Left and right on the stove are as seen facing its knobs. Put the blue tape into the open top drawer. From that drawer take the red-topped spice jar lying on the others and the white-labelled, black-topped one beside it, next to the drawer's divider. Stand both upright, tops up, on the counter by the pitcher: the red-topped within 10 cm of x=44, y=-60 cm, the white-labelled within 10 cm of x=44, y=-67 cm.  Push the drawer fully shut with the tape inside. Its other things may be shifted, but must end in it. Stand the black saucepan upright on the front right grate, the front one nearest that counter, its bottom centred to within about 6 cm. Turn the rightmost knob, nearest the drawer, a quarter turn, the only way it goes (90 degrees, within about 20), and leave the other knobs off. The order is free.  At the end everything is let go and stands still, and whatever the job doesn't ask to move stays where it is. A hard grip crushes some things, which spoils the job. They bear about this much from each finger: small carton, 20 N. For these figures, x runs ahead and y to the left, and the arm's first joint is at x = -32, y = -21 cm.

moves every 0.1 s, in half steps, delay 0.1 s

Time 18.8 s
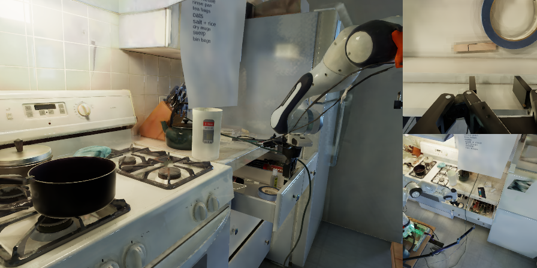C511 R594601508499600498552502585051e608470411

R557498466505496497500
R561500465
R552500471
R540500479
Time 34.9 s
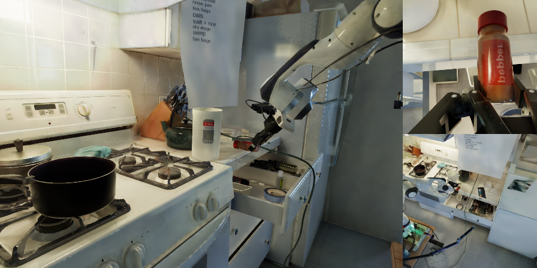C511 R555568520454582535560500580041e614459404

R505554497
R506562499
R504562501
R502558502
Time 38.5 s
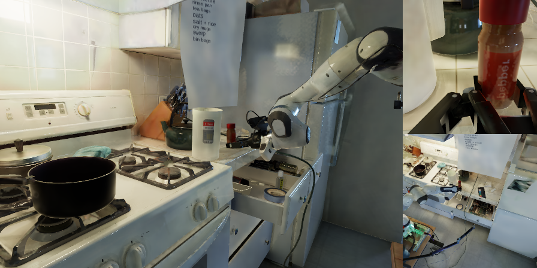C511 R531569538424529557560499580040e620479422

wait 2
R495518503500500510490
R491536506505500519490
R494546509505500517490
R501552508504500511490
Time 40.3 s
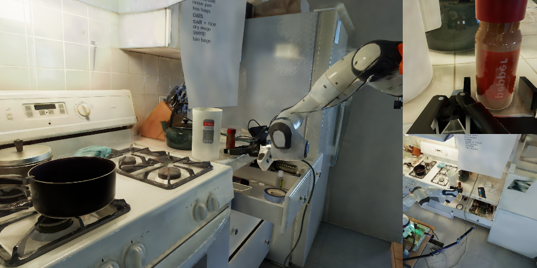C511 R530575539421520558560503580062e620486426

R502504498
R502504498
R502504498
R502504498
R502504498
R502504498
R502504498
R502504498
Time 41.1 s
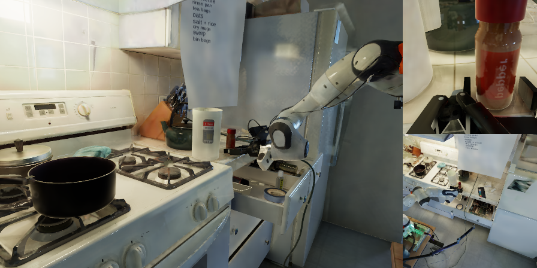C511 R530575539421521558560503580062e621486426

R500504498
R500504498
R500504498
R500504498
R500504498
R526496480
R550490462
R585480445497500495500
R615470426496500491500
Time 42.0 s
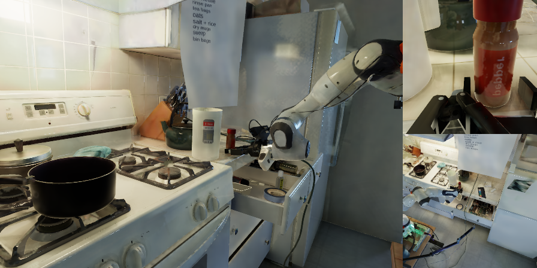C511 R532575538421521558560504580062e622484425

R638458444489498473489
R646444468479496460489
R647432499471496446480
R603430505477498459489
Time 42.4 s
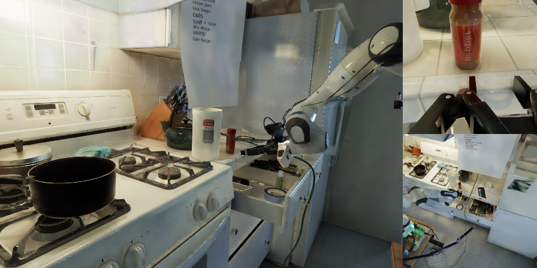C511 R551575535425536555559500580050e629475422

R585428512479498461490
R556446504483498470500
R580462519480498464493
R605464538479500458493
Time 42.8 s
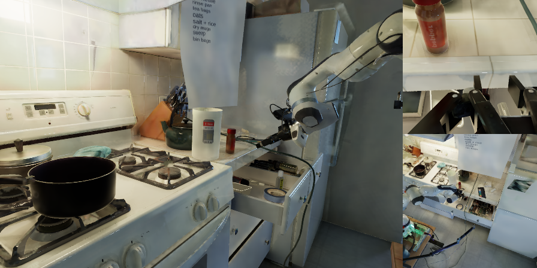C511 R567568540435557550558496581040e629468417

R630468559482500456491
R635468574485502461500
R634478580488500467500
R630492587491500472500
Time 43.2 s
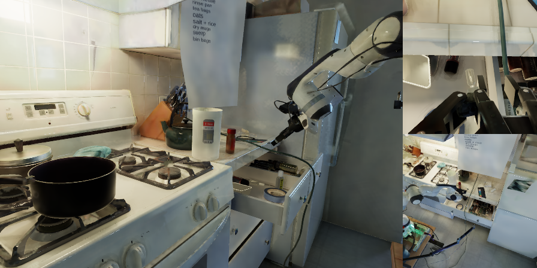C511 R588566549452575545557487581031e628468417

R627508593493500474500
R622518598493498474500
R595546589492498478500
R575568579493498482500
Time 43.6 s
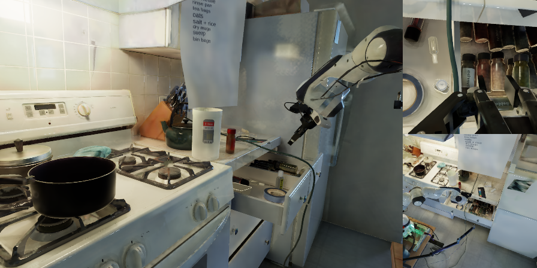C511 R611568561465583544555480581031e629476422

R538602560494498489500
R512624543493498493500
R494634531495498495500
R487632528496500497500
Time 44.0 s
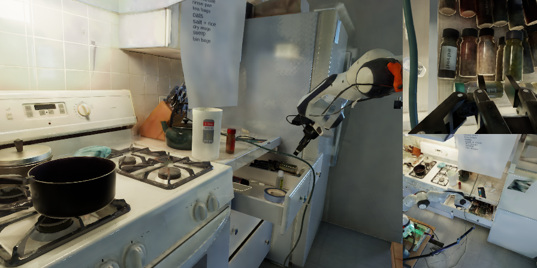C511 R620585567472587541553479582031e630491430

R487606528498500498500
R487580528
R487536528
R489502526
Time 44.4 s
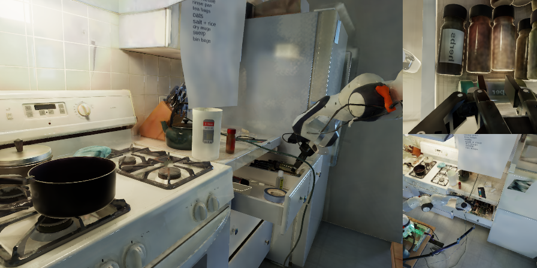C511 R620606568474589539553479582031e630506433

R477478504495500507500
R463468479488500512500
R450466454479500516500
R441464436472498519500
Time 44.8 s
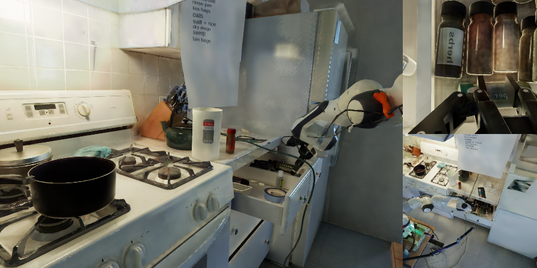C511 R619609569473589538554481582031e630510434

R437460421470498521500
R437458413467498522500
R439456409467498522500
R441456412469498523500
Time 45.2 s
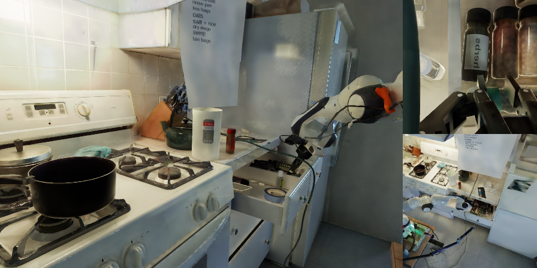C511 R613609562467590528554494584031e630506433

R454458430476500518500
R452464432479498516500
R450472438481496515500
R452478442483496513500
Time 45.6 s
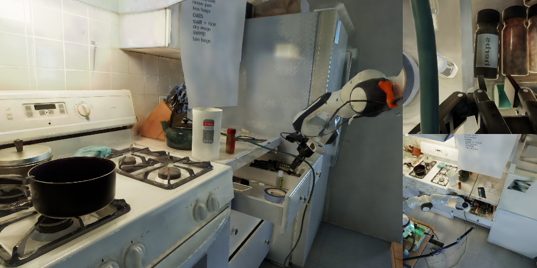C511 R612606559465590524556499583030e630502433

R453480447483496513500
R453482449483496513500
R455484449484496511500
R459484456486496510500
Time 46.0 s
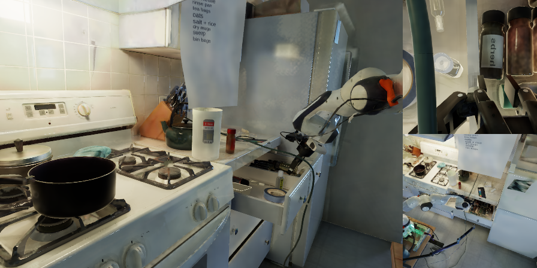C511 R611606557463590523555502583030e630501433

R467482459488496510500
R468482462488496508500
R470482462490498508500
R475482469493498507500
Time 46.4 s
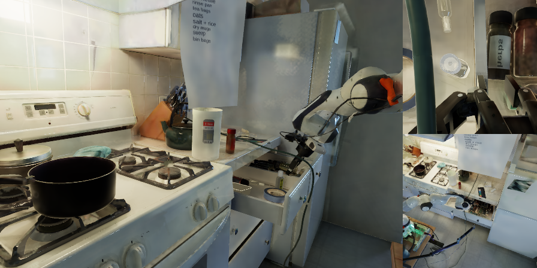C511 R609606555462590520555505584030e630500432

R483482481495498505500
R493480493
R500482502
R503488505
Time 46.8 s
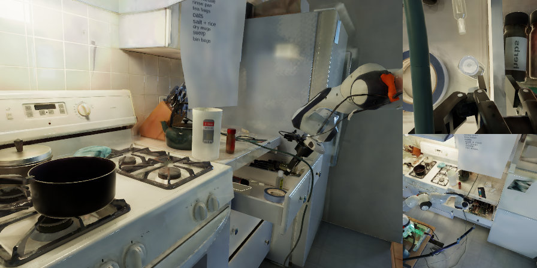C511 R606605551459590516554509584031e629497432

R505494505
R505500505
R505502505
R503502505
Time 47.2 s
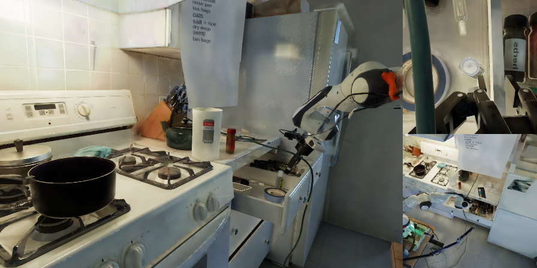C511 R606603551459590516554509584031e629496431

R503502505
R502516509
R501530514
R499548518
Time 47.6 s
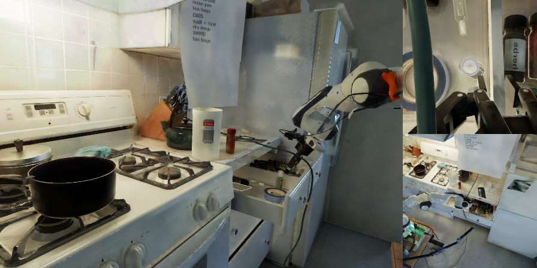C511 R606603551459590516554509584031e629497431

R496564522
R494574523502500498494
R490582523502502498494
R490596519500502498495
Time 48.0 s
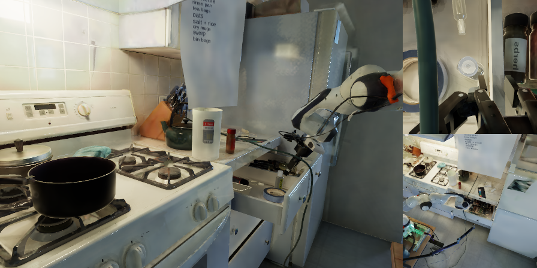C511 R605605552459590517553509584027e629500432

R490610512
R486604512
R483590513
R483564513
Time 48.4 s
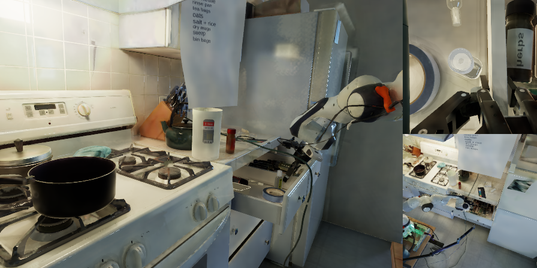C511 R605615553460590516553509584024e629507433

R483546513
R492534519502502498518
R502528525505504497518
R510528532507504493534
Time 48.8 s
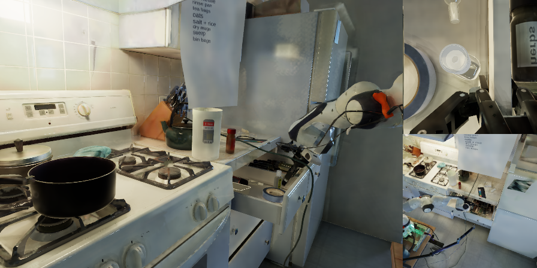C511 R604619553460590516553508585032e629511434

R518528536508504489524
R525528539510504488532
R527530542511504486522
R522530535508504487514
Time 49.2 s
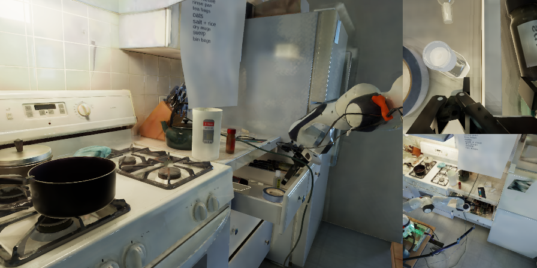C511 R606619556461590518552506585069e629513434

R515530529508504489500
R509512516506506491489
R505496505505506493489
R505474497505506493479
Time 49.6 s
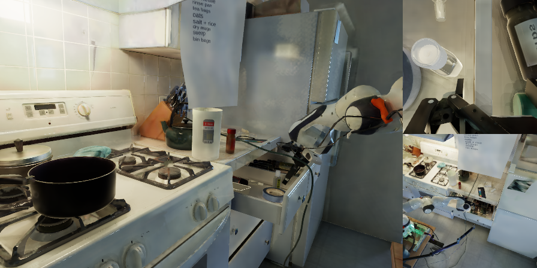C511 R607619557463591520552503585073e630514434

R503454484503504492489
R506430481501504494490
R512414480501502494500
R517416483501502494500
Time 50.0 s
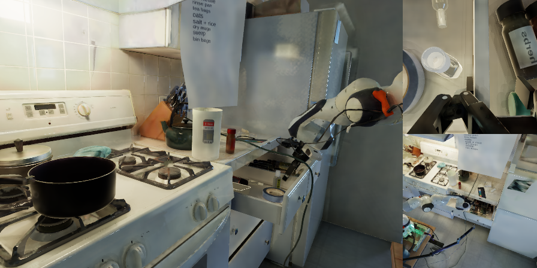C511 R607612558464591522553501585056e629508433

R518426481
R514458480
R508484479
R507500507507496497491
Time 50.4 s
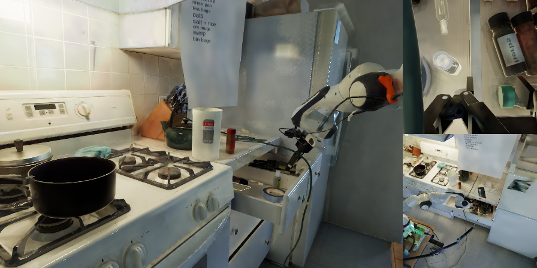C511 R609601557464591523554500584056e628498432

R509506538516494499491
R516508570528492501483
R519512595538490505490
R522518600540490505488
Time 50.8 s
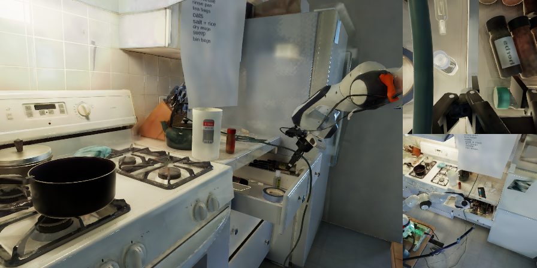C511 R610599559464589527551495586041e629498432

R523526598542492506500
R519524575531496506500
R510522555522500504500
R503516539514502503500
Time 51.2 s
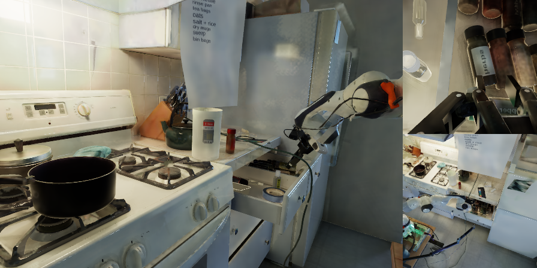C511 R613601568460584537546483587033e633505433

R500510533510504502500
R498508530510504502500
R501510527508504501500
R504512523506504501500
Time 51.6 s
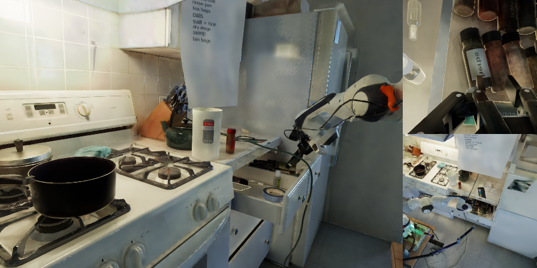C511 R612601570459582539546481587033e633508434

R505508517
R504500513
R501494508
R497490504
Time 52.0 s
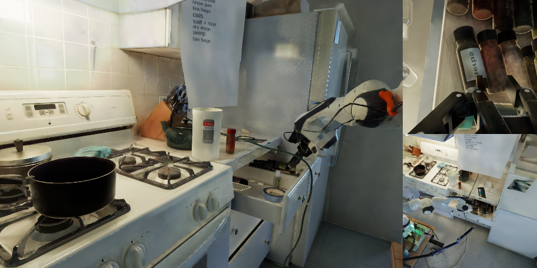C511 R613603573459581542547479586033e634512434

R496492499
R497498495
R499502492
R499502492
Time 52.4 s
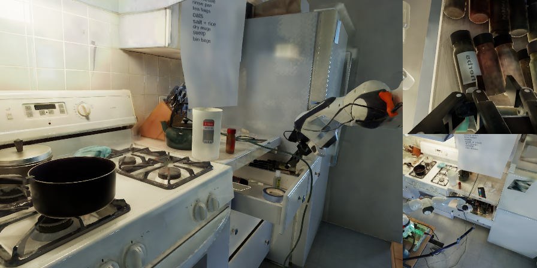C511 R613602574459581543547479585033e634512434

R499502492
R499502492
R501502492
R501502492
R499502492
R499500494
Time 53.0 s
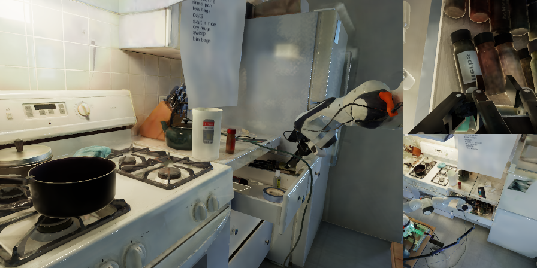C511 R613602573459581543548479585033e634512434

R499498496
R501496496
R501496496
R501496496
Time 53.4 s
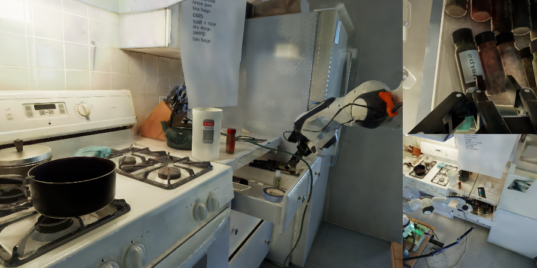C511 R613603573459581542547479586033e634512434

R500496498
hold
hold
hold
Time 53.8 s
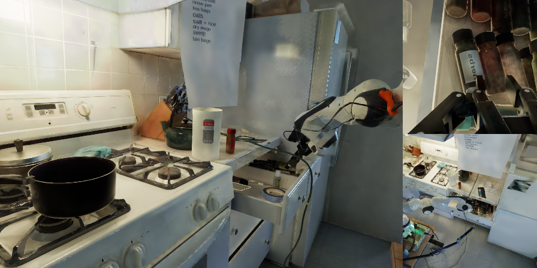C511 R613602573459581542547479586033e634511434

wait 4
R490516498499496496500
R481532494498492491500
R473548493498490487500
R470558497498492487500
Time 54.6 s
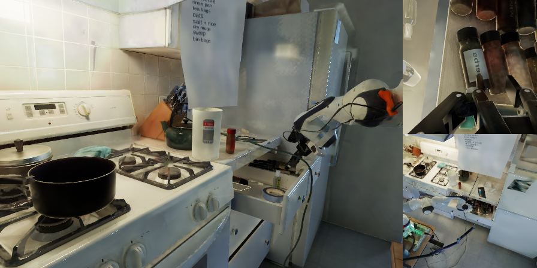C511 R612604571460583539545480587033e633511434

R475560504499494492500
R481556513
R488548520
R492544523
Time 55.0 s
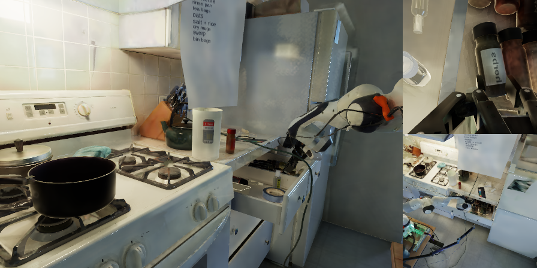C511 R608611569463586536540480589033e631515434

R494530521
R494522519
R494528513
R493536507
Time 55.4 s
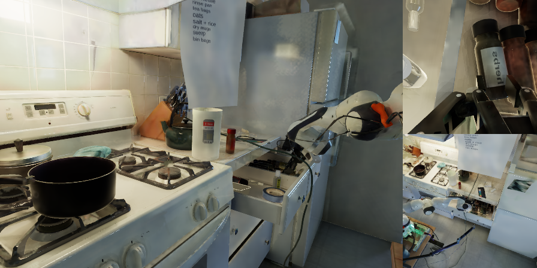C511 R608614570463586536540480589033e631520434

R493542503
R492550501
R492548501
R492548499
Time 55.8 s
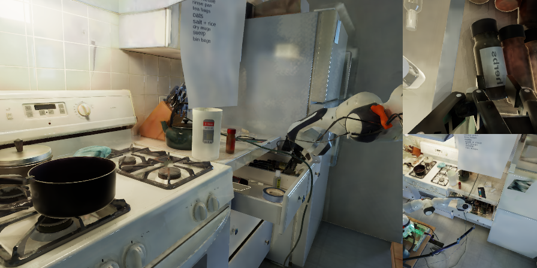C511 R608614570463585537540479589033e631521434

R490546498
R489544496
R489544496
R489544496
R489544496
R489544496
R489552494
R487560492
R488568490
R486576487
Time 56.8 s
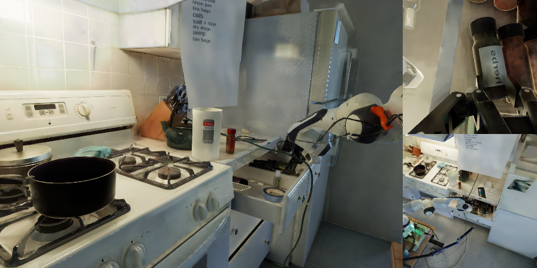C511 R608615571464585537541478589033e631522434

R486574487
R483572485
R481570484
R481568482
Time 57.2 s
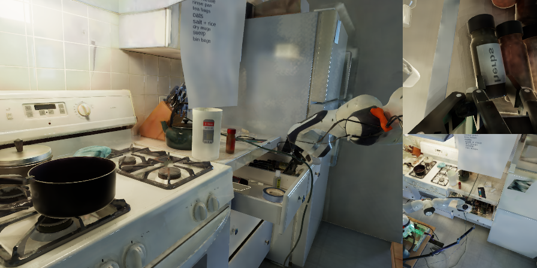C511 R609616571464585538541477588033e631524434

R479568482
R479568482
R479568482
R479568482
R491566480498500500500
R504564478497504495500
R517562475496506491500
R527558473492508488500
R536554470491508484500
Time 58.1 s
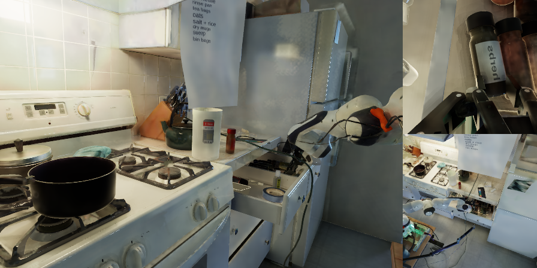C511 R610616571465585539542477588033e631523434

R544552470491508482500
R553548469489508482500
R558546470491510482500
R548546472492508486500
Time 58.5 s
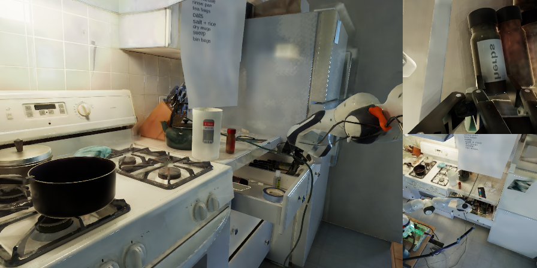C511 R614616570472588538544477587033e630521434

R544544472492508486500
R542542473492506488500
R539540475492506488500
R535540478494506491500
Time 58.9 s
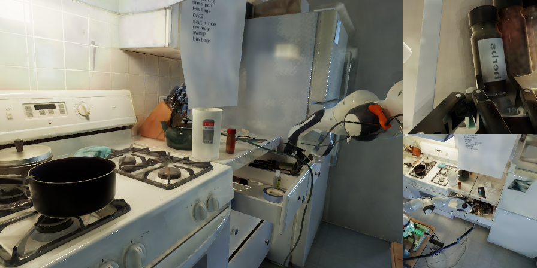C511 R618616569477590537545476586033e629519434

R533540478494504491500
R531538477494504491500
R533536478494504489500
R535536478494506489500
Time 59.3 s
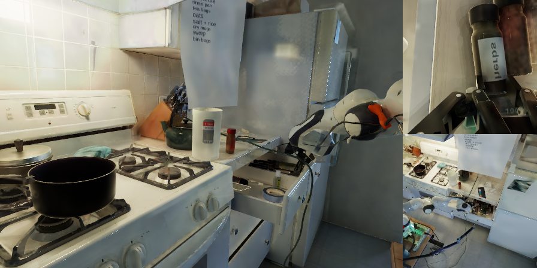C511 R621616569480591536546476586033e629518434

R530536479494504491500
R528536481495504493500
R526536482495502495500
R526536482495502495500
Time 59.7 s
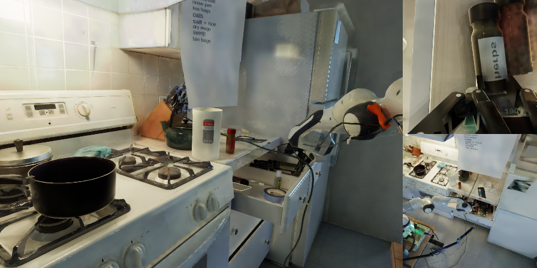C511 R622617568482592536547476585033e628517434

R524536482495502495500
R524536482495502495500
R524536482497502495500
R524536482497500495500
R521526486493506493507
R516518491491510492507
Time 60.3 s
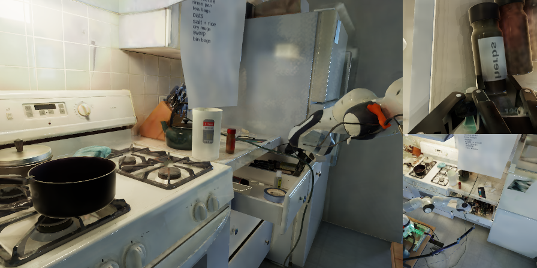C511 R622617568483592535547476585034e628517434

R511508494489516492514
R500496502491516492509
R495488507493514493514
R489484514493514495507
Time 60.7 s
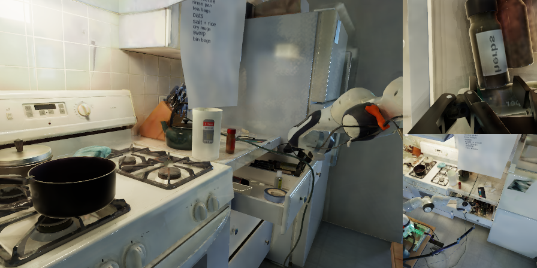C511 R624616566489594532553478582050e627517434

R485490516496508497506
R483498517
R485522516
R485540514
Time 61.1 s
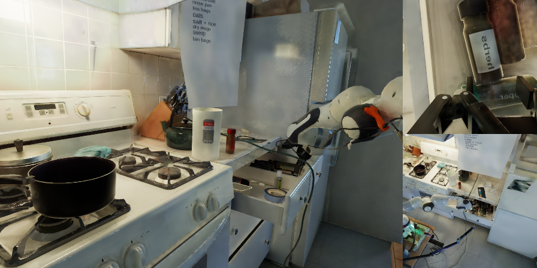C511 R624612567492595529557480580057e627517434

R487552514
R487554516
R488542518
R488528518506498501500
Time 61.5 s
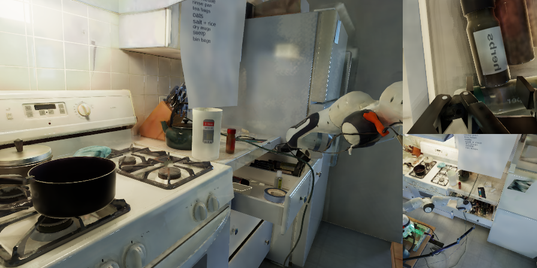C511 R624617566493596528557480580057e627521434

R487522518508490503500
R482518519511482504500
R476518522513474506500
R471518523517470507500
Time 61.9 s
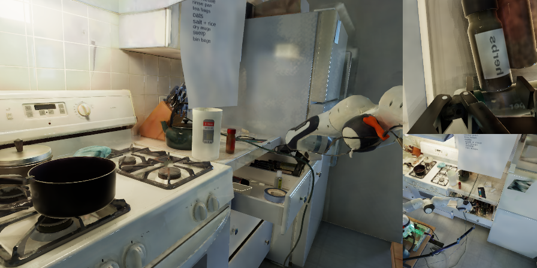C511 R623619567493595529555480581057e628524434

R469520525519470510495e518538499
R467520524519470510495
R472518521515478509500
R478514518513486506500
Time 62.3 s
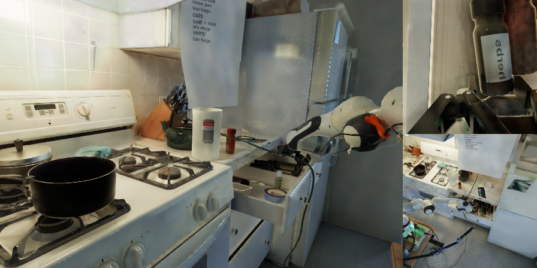C511 R621620568487594532545477586051e629525434

R481514517511490506500
R481514515509492506500
R483514513509492506500
R483514513509494506500
